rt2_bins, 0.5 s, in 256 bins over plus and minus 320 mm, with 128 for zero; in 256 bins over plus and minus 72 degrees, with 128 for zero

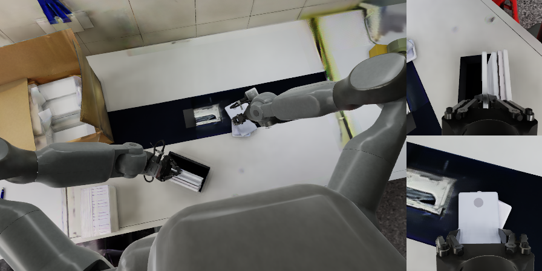R 467 -241 23, 26 8 -96, 31 -95 0, 72. L 279 54 72, -8 -47 -88, -82 54 -22, 11. Camera 113 -4 1081, 28 -5 -96, -19 -98 0

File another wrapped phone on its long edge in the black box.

0 128 128 132 128 128 128 87 127 129 132 128 128 128 212
